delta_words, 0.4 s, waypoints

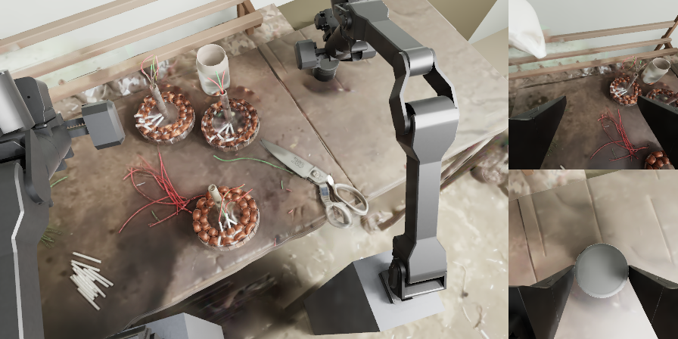R 180 711 634, -9 91 40, 98 0 20, 61. L -297 476 303, -22 63 74, 96 1 28, 86. Camera 763, 0 91 42, 100 0 0

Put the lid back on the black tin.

R down 7 away 1 tipnear 3 close 7 L right 0 tipaway 0
